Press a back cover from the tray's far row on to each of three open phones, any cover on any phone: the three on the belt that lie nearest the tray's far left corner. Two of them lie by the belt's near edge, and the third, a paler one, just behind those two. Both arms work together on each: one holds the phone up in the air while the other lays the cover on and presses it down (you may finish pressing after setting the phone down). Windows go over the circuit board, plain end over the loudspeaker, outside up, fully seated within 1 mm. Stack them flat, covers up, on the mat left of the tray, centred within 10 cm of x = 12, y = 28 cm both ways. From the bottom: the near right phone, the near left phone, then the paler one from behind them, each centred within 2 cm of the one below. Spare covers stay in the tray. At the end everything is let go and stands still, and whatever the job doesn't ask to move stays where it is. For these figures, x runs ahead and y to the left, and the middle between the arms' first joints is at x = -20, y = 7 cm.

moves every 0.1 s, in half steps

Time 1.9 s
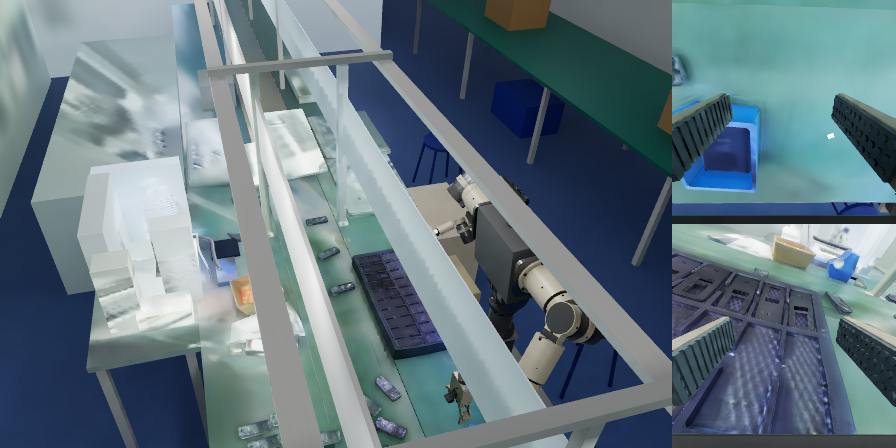C537 R571917756410538477466474590076e705876787 L601915535500600501474499597076e646879521

L497502503502502500500e501502502
L491504510505508503500e503508505
L483508519508518508500e506516510
L475512527511524513500e511522515
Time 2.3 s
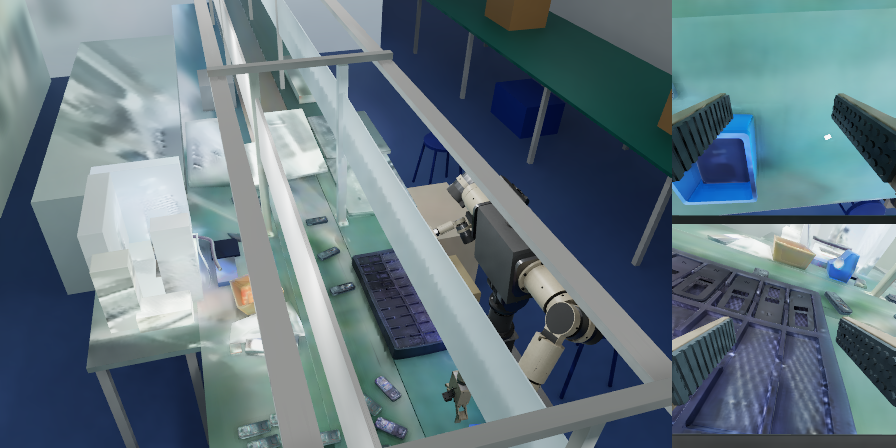C537 R571917756410538477466474590076e705876787 L598916538496600506484493598076e646881523

L472514532514528518500e514528520
L470516532514530520500e515530522
L468516529513530522500e517530525
L467512525511530523500e516530527
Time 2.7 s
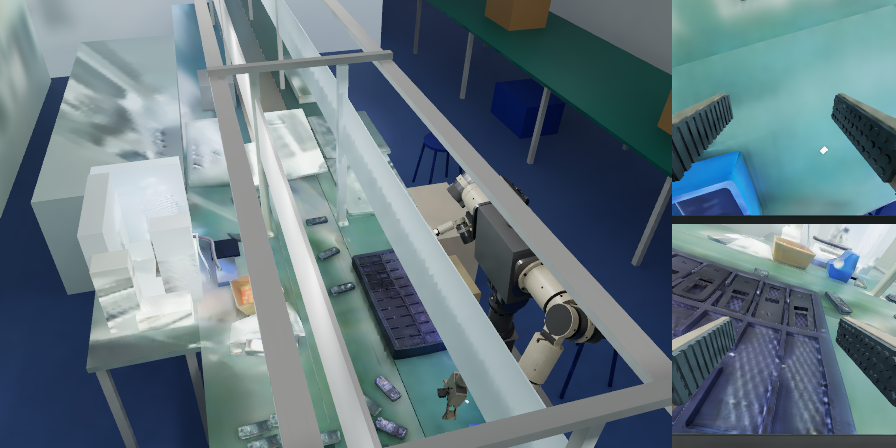C537 R571917756410538477466474590076e705876787 L591919545483597519509483598076e650887528

L470510522507528522500e514526526
L475510517505524520500e515524522
L479508511504520517500e514520520
L484506506503514513500e511516515
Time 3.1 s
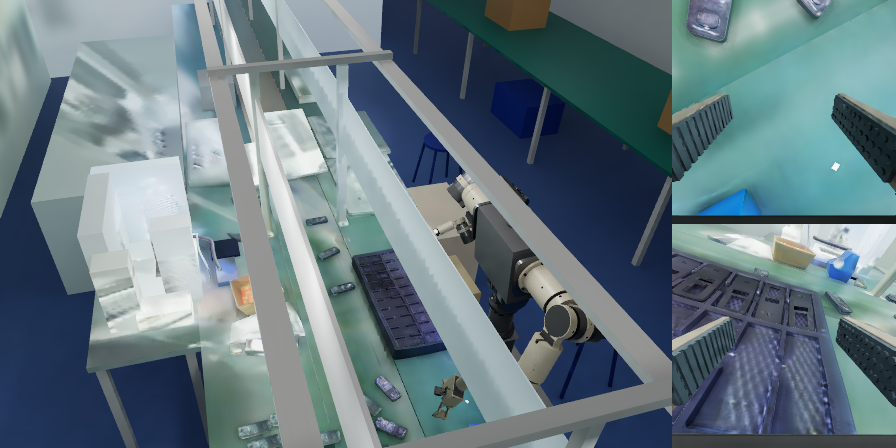C537 R571917756410538477466474590076e705876787 L586921548473593526528482594076e652891532

L491504504502508509500e508510510
Le503504503
hold
hold
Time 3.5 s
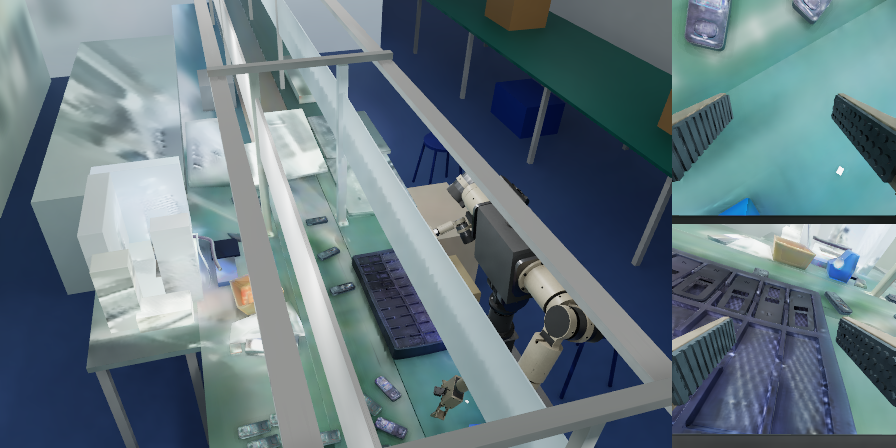C537 R571917756410538477466474590076e705876787 L585921548471592527531482593076e653892533

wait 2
L498502501e498500501
L488504507501508502500e495498503
L475508517503518505500e491496504
L463510526504524507500e486494505
L456512530507528512500e484492506
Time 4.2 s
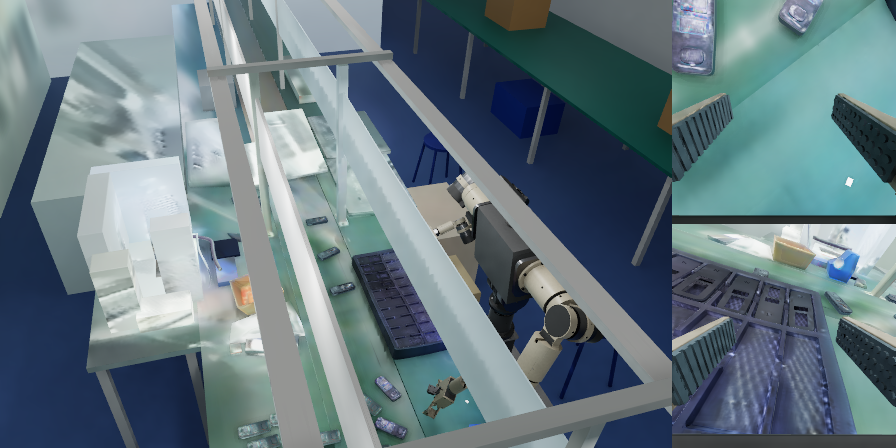C537 R571917756410538477466474590076e705876787 L580923551471590532542482589076e651891534

L450514535509530514500e484492508
L445516538508532516500e479490509
L443516540507534520500e477488511
L444516538507532522500e479488511
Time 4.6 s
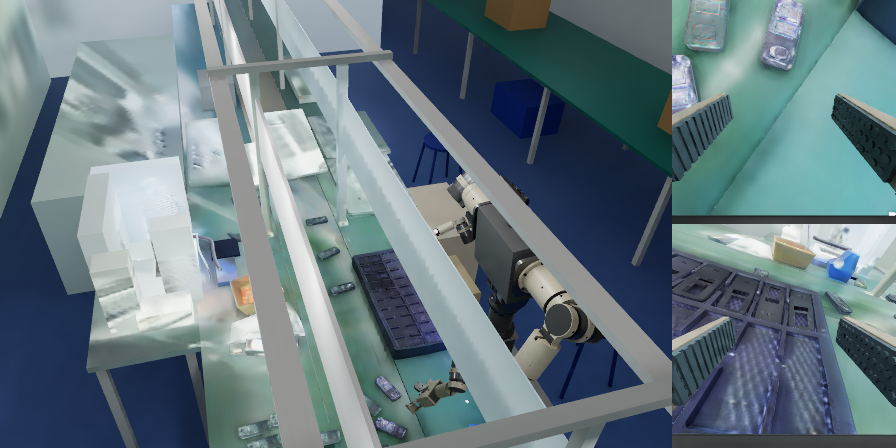C537 R571917756410538477466474590076e705876787 L566927560468582547568485572076e647889536

L444514536507528522500e477486511
L447514532507526522500e479486509
L454514530505522520500e482486508
L461512526504518517500e484488508
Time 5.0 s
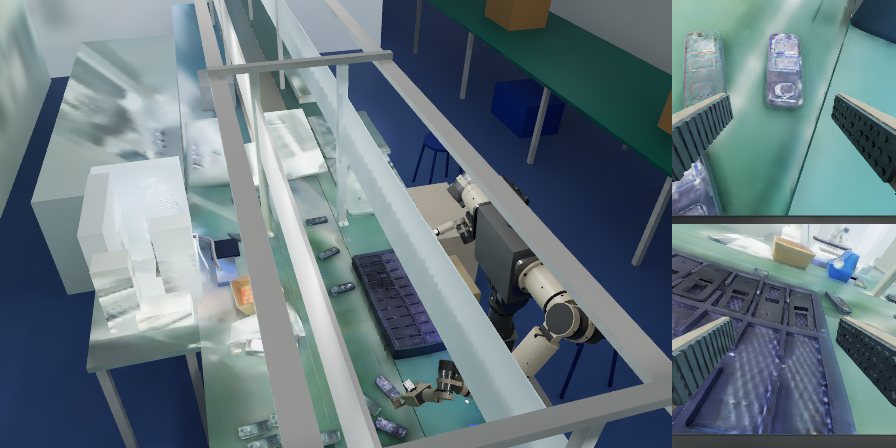C537 R571917756410538477466474590076e705876787 L556929566465576556580493559076e643887538

L467510519504514517500e488492507
L476508513503508513500e492494506
L487504509501504506500e495496503
L495500505e496496501
